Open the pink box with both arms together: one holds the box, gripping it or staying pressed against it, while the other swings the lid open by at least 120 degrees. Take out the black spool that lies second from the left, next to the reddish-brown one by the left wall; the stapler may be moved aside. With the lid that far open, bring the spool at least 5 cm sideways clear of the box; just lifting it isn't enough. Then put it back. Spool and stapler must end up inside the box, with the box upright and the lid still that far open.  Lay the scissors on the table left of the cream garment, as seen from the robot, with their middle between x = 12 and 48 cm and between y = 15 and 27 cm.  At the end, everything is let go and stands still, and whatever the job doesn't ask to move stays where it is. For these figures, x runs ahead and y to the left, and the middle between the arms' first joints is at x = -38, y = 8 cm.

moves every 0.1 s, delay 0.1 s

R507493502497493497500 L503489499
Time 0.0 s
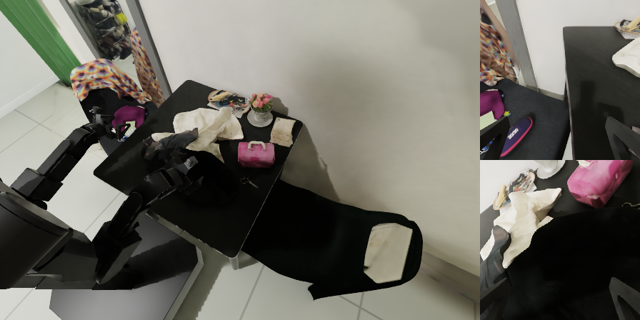C558 R456666347539559570559542431100e400682263 L360683417544536582588500453096e294680316

R514486503494487494500 L507478496
R526479505495485489500e572495489 L510466496
R526481506495486490500e572491488 L511462497503501498500
R523490505492485490500 L514464494502502498500
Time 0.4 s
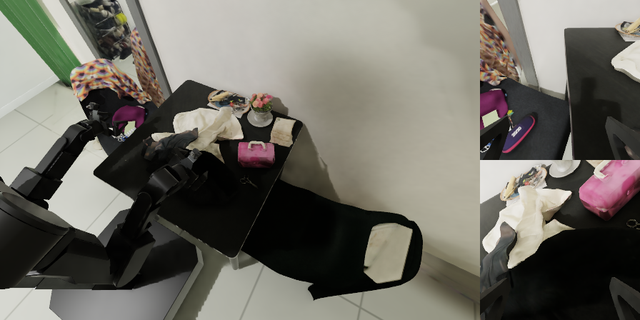C558 R461661348531562572576530442100e416680260 L360675417543538582589501454096e296680317

R520490509493484491500 L515466493502502498500
R522492508493485491500 L518466492503503498500
R523494507493485491500e560474487 L520468491502504498500
R522497506492485491500e560469485 L524471489502506497500
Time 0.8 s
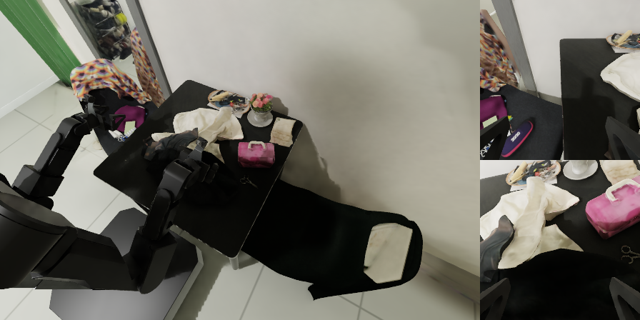C558 R467658352520564574590518460100e437674256 L364664414545538581588500452096e299681320

R523499505491485490500 L526473488503507497500
R522499508492485492500 L528479485503509497500
R522501508492485492500e547465494 L529483484502510496500
R525502507492486491500e548460493 L529489485502511496500
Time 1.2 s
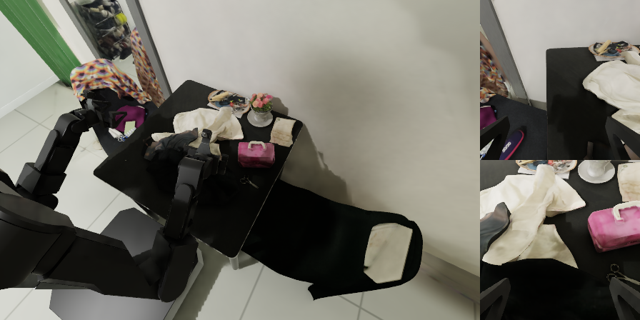C558 R473658355511569571598503482100e456663253 L372657410554534577582499443096e302681323

R526503504491486490500 L529491485502511496500e501499508
R523503507492486492500 L527496486502510497500
R523503507492486493500 L526499486502510498500
R525503507492487492500e532463507 L524501487502510499500
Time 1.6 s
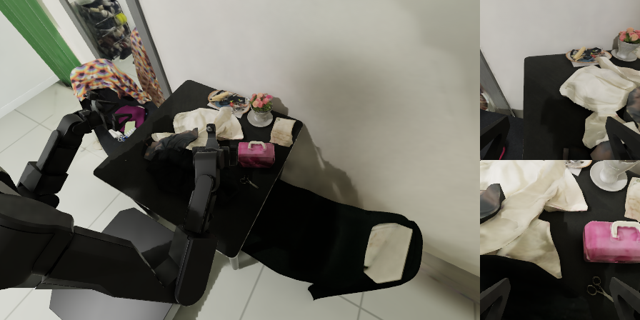C558 R479660358504576565599490506100e470650253 L382654405565529570574496433096e303681325

R527502506492487492500e530462508 L524503488502511499500
R526503504491486491500 L524503488501511499500
R526502507493487492500 L523504489501510499500
R525502507493487492500 L524503488502510498500
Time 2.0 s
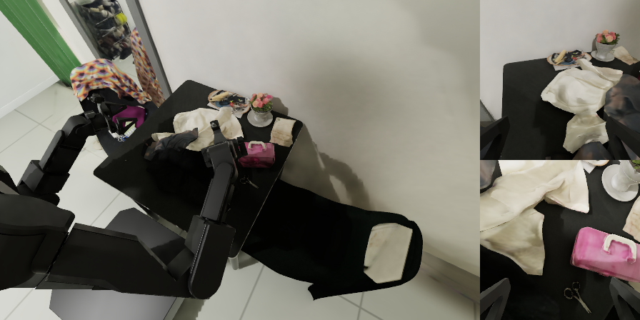C558 R486661361498581558593480531100e479639258 L391653400575525561564496423096e303681327

R527502506492488492500 L524504488502510499500
R529501505492489491500 L524505487501510499500
R528502506492488491500 L524504488501511499500
R528501506492488492500 L524504487501511499500
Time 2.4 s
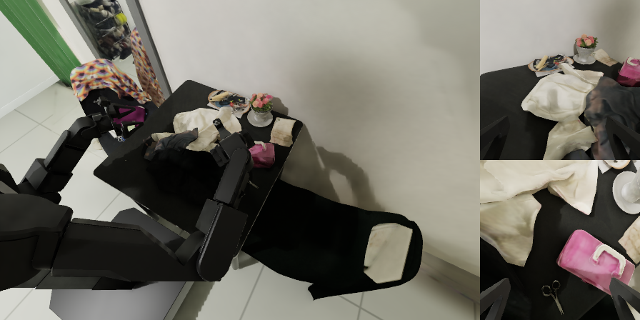C558 R493662364496587549580473553100e484631267 L399654395583521551553495415096e304681330

R526501507493488492500 L523504489502510499500
R523502510493487493500 L523505487502510499500
R517503512493486494500 L523505487501510499500
R519501513494487493500 L523505487501510499500
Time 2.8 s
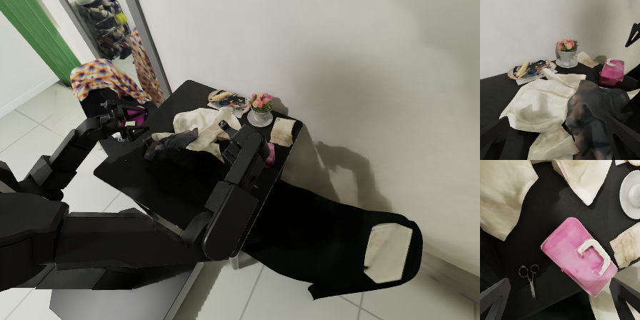C558 R502664365498592539563471572100e486623277 L408654391590517540542496409096e306680334

R518500512494487493500e506470528 L523504488502510499500
R516498513495487494500e508456525 L524505487501511499500
R522497508492485490500 L524505487501510499500
R522501504492486490500 L523505488501510499500
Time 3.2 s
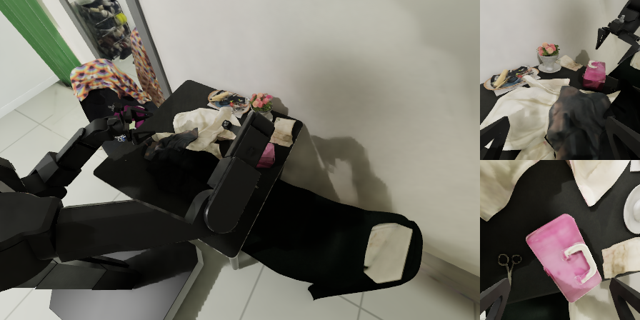C558 R507665371497595532543472586100e488611289 L416653387595513529529498404096e309679338

R523505502491486489500 L524505486501510499500
R518512502491485490500 L524504487501510499500
R513514504492487491500 L522504487501509499500
R506511505495491494500 L516504491501507499500
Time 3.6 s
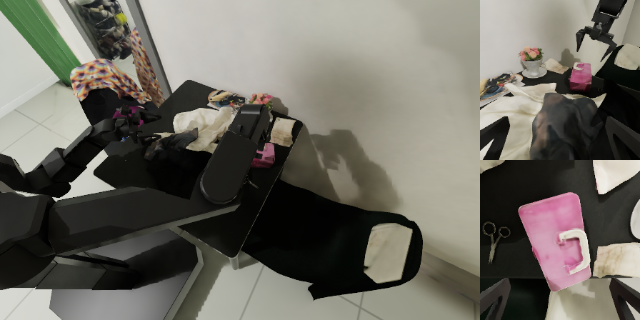C558 R514669371504597522521478595100e487598297 L423654383598511517517499402096e311678343

R504509504497494495500 L513504491500505499500
R506506504498495495500 L512503492500504499500
R504505505498495496500e495494512 L512502491500504499500
R502504506498495497500 L511500492500504500500
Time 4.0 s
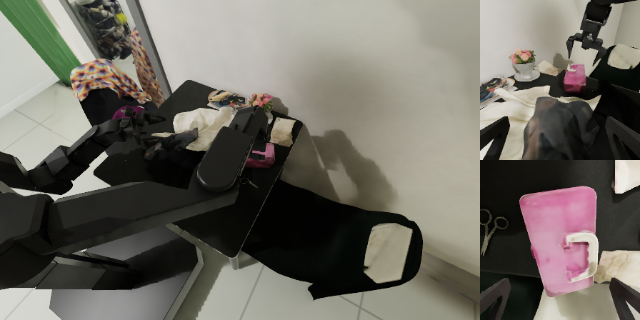C558 R516674372507598518513481597100e486597302 L426655381599510513513500401096e313677345

R501502506499496498500 L510500492500504500500
R503503505499496497500 L510500492500504499500
R503505504499496496500 L510501492500504499500
R503504504499497497500 L509501493499503499500
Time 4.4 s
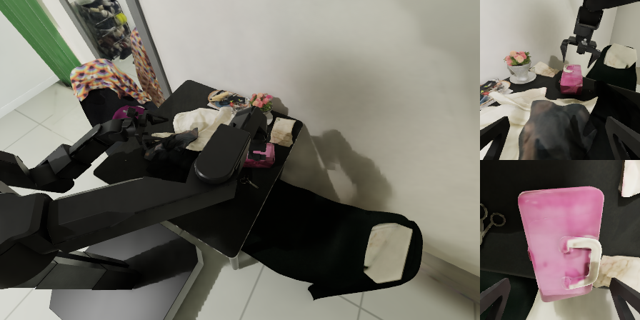C558 R516676373508598517507483598100e484597305 L428655380599509510510501400096e314677346

R501502503 L507500494
R501501502 L506500494
R501500502 L505500494
R501500502 L505500494
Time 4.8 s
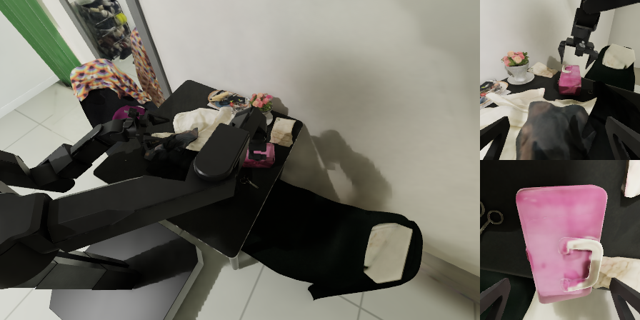C558 R516676373508598517506483598100e484597306 L429655380599509509509500400096e315676347

R500500502 L504499496
L502500498
hold
hold
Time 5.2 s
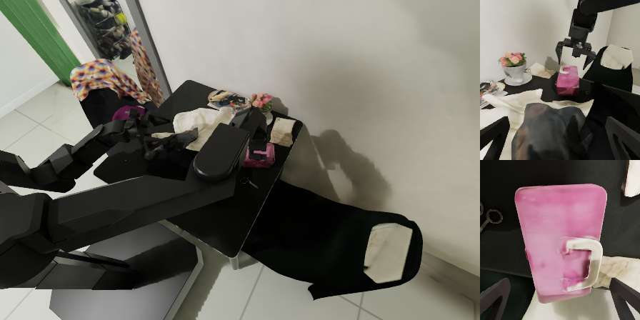C558 R516676373509598517506483598100e483597309 L430655379599509508508500400096e316676347

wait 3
R510508503499497502500
R518515504498496505500
R520512499497501502500
R517512496499503499500
R512515494
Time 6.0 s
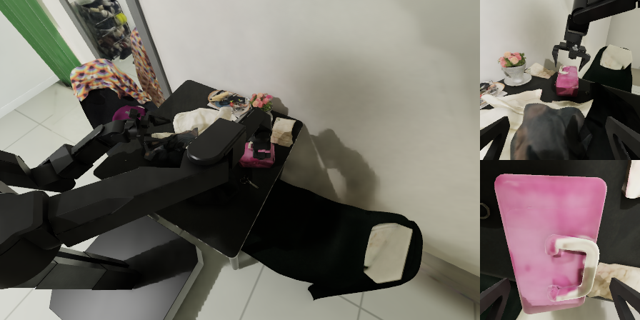C558 R520680377504598517500483598100e478599316 L430655379599509508508500400096e316676346

R507519494498502500500
R500518495497502501500
R500514496
R503512496
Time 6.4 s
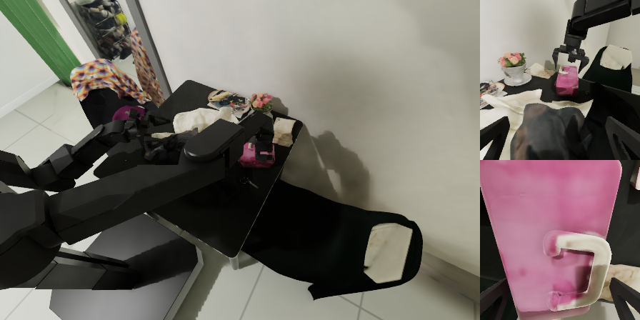C558 R521684377504599516501484599100e476601320 L430655379599509508508500400096e316676346

R503514494
R501516494
R500514496
R501513496
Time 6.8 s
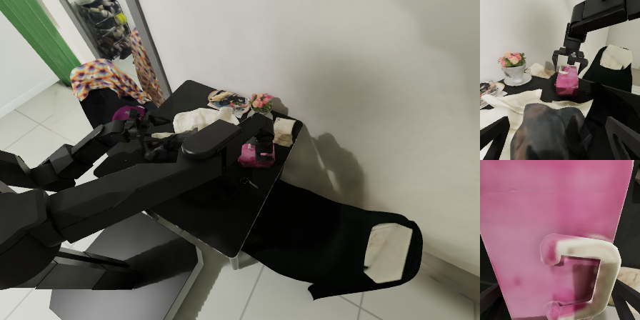C558 R522687377504599516501484599100e473603322 L430655379599509508508500400096e316676346

R500511496
R499512494
R498511494
R497512494
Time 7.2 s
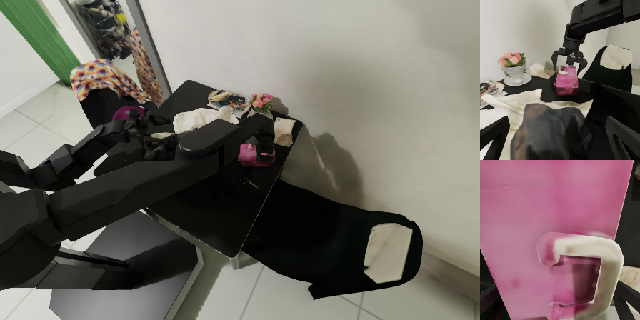C558 R523687378504599517502483599100e472604324 L430655379599509508508500400096e316676346

R497511494
R497512493
R497512494
R498511493
R497511493e502506496
R497505492499499501500
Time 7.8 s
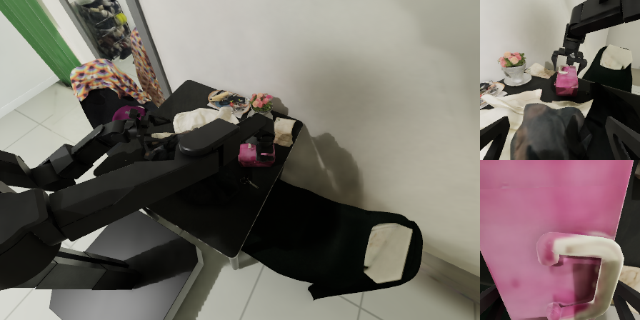C558 R523687377506599516502484599100e472604323 L430655379599509508508500400096e316676346

R496497493
R501490497502499501500
R506491498
R504493503
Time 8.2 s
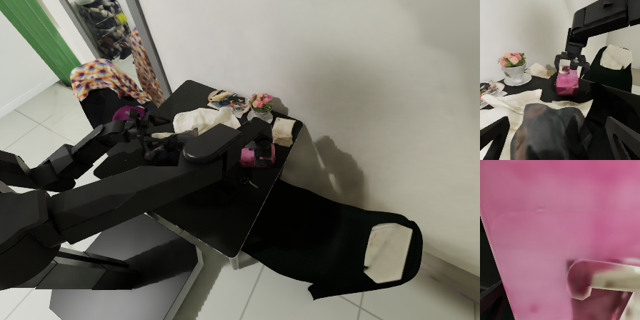C558 R521690375504599513500487599100e474605321 L430655379599509508508500400096e316676346

R505496504
R505498504
R504500505
R501501503
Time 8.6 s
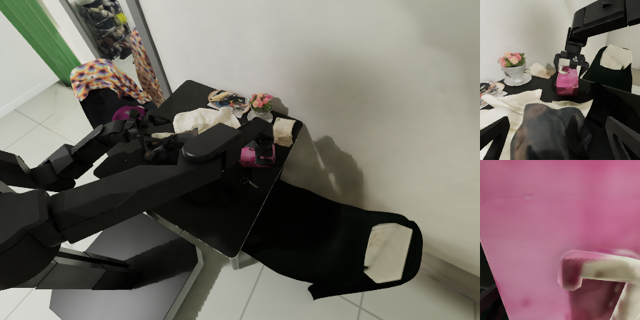C558 R522690377504599516500484599100e473606322 L430655379599509508508500400096e316676346

hold
R503498498
R504497498
R504497499
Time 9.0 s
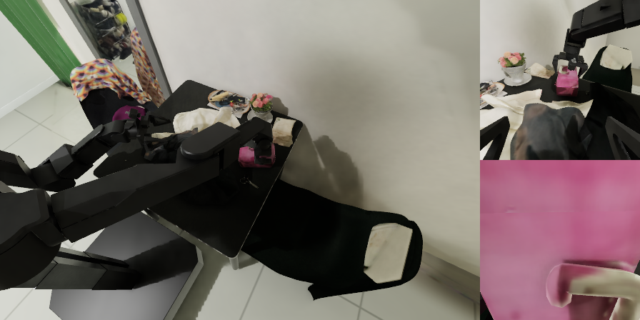C558 R521691377503599516500484599100e472606323 L430655379599509508508500400096e316676346

R504497499e498498503
R503497499
R501496501
R501496502
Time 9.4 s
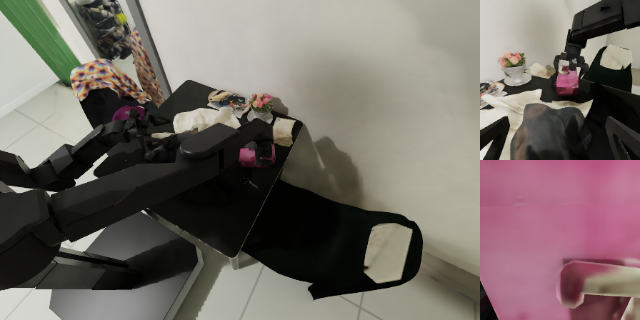C558 R522692375504599515501485599100e472607324 L430655379599509508508500400096e316676346

R500497503
R501496502
R501497502
R500497502
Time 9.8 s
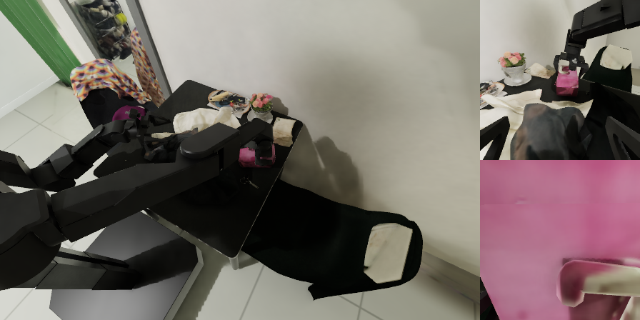C558 R522691376504599515501485599100e472606324 L430655379599509508508500400096e316676346

hold
hold
hold
hold
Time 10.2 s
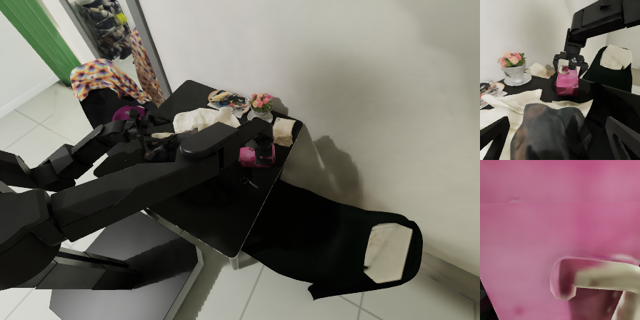C558 R522691376504599516501484599100e472606324 L430655379599509508508500400096e316676346

R501500499500500500461
R501500499500500500461
R501500499500500500473
R501500499500500500473
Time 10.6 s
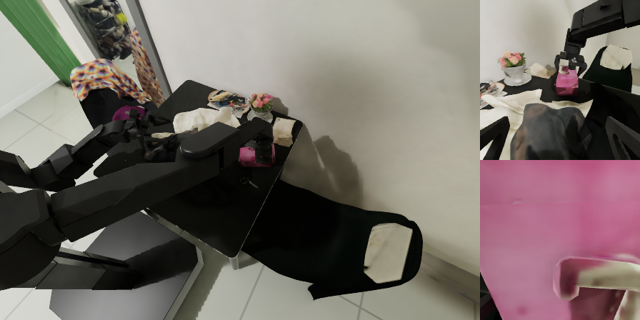C558 R522691376504599515501485599088e472606324 L430655379599509508508500400096e316676346

R502500499500500500473
hold
hold
R500486500
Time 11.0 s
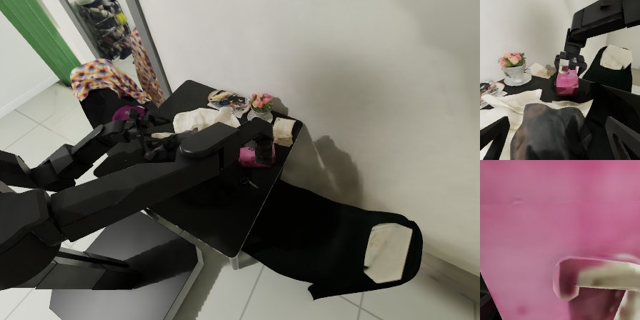C558 R522691376504599516500484599088e473605322 L430655379599509508508500400096e316676346

R500473500
R498460505
R494456510503497500490
R482460513502495501490 L510500501
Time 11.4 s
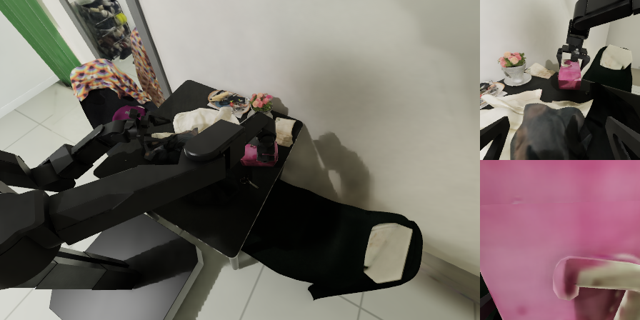C558 R523680374505599514502486599088e478598317 L430655379599509508508500400096e317676347

R475464512502496501490 L521500502
R481476511502496501490 L519499501
R477478512503496501490 L518498502
R473477510 L518502504e512493513
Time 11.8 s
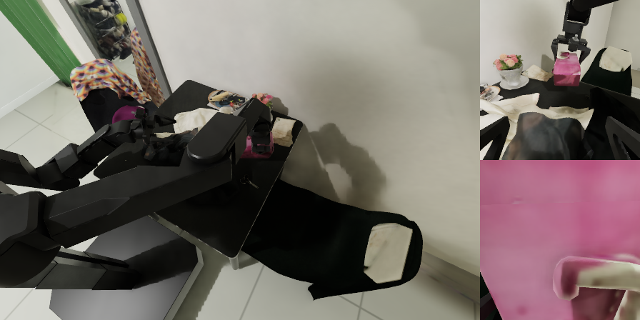C558 R517671376507599513500487599088e481591312 L436655379599508508508500400096e322675348

R472477511503496502490 L518502503e511493514
R472474515503495501490 L519500501
R470474512502497501490 L521501503
R474478511503497501490 L519501501
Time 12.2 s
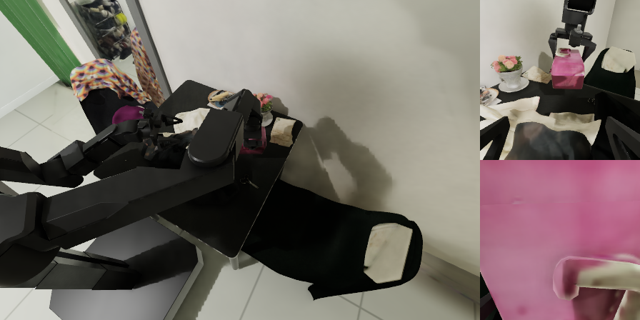C558 R507664378505599513499487599088e483588309 L444656379599508508508499400096e326673352

R474477512503496501490 L518499502e513491513
R474478509502497501490 L517501504e510491515
R475477510503497501490 L517502503
R483482509503498501490 L509501504
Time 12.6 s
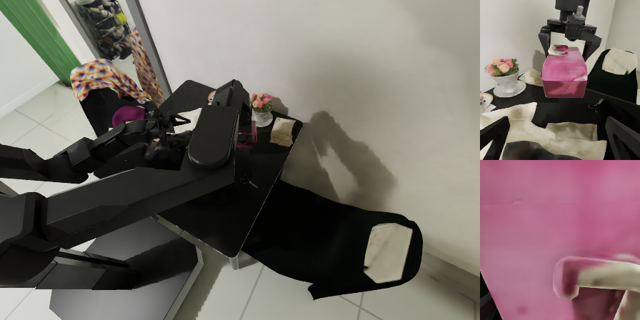C558 R498658380504599513496487599088e483587308 L451655380599508508508500400096e331671354

R487485508 L509501501
R488487506 L509500501
R485486508502498501490e498488502 L510499502e505492513
R485487509502497501490e498487503 L508498503e502491515
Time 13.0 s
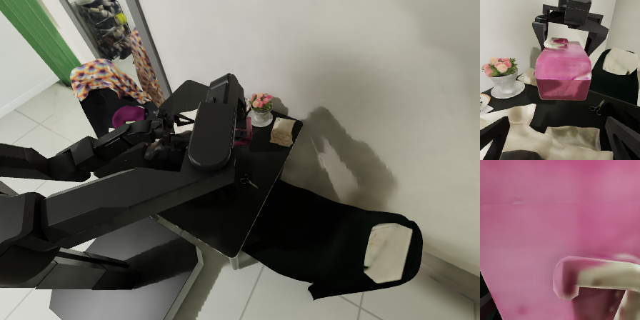C558 R493655381502599514497486599088e483585307 L455655380599508508508498400096e334670356

R493487506501497498490 L505500502
R493490506 L501504507
R490492506 L501505506
R489490508 L502503505
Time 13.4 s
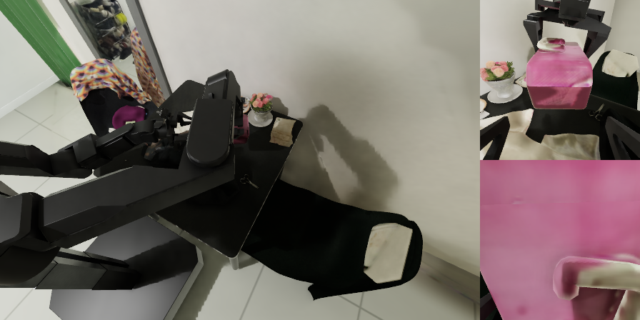C558 R493652380504599514496486599088e483583308 L457655379599508507507499400096e336668359

R487492508e497489504 L503500505e500493513
R489494508e497489504 L501501504e498493512
R498493505 L499501503503501501500
R499494506 L495504508
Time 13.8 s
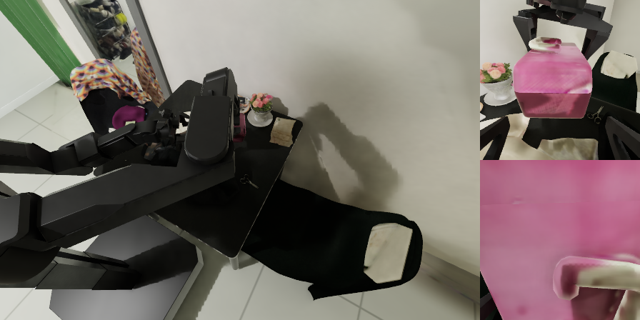C558 R490651381502599515496486599088e483581308 L459654378600507506506499400096e337666361

R498496505 L496504508
R498495506 L497503506
R498495506 L497502506
R497496505 L497502505
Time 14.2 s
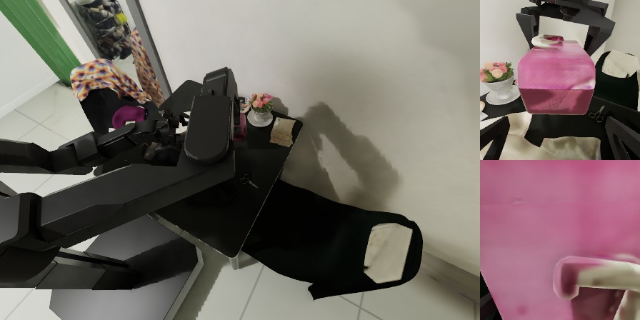C558 R490651381503599515495485599088e483581308 L458655379599507507507499400096e336666361

R497498504 L498501503
R498499502
hold
hold
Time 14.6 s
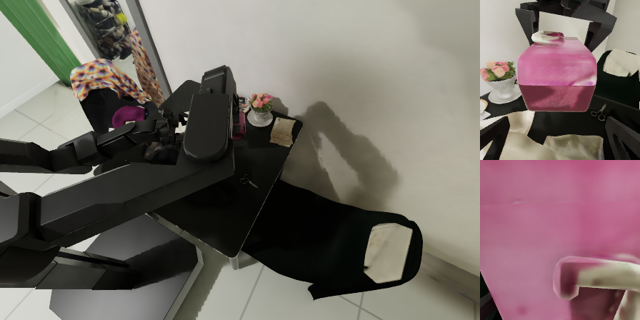C558 R489650382503599515494485599088e482581308 L458655380599508507507500400096e336665362

hold
L509502500
L518504499
L524505498
L527501494
L526500494e522486507
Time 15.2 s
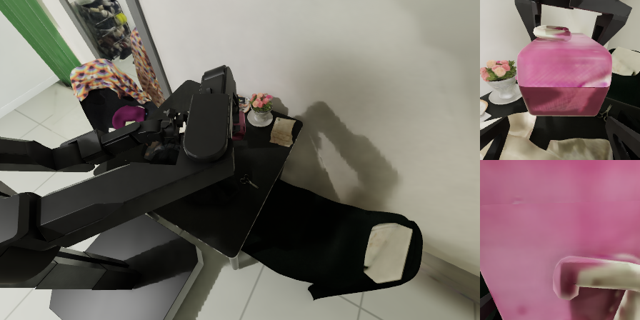C558 R489650382503599515494485599088e482581308 L464657382599508507507500400096e340663364

L521501497e518486509
L517502496
L511501495
L511500493
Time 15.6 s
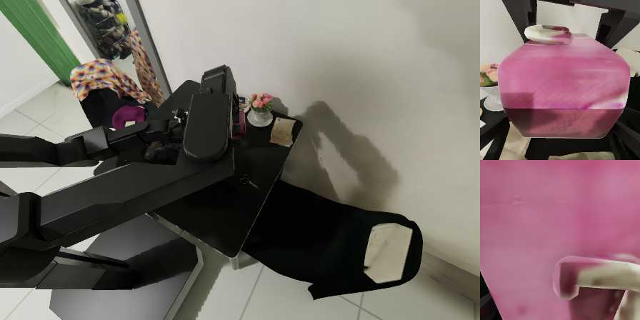C558 R489650382503599515494485599088e482581308 L469658382599508508508501400096e345659366

L511498494e509492505
L513497495e510489507
L512498494
L510501497
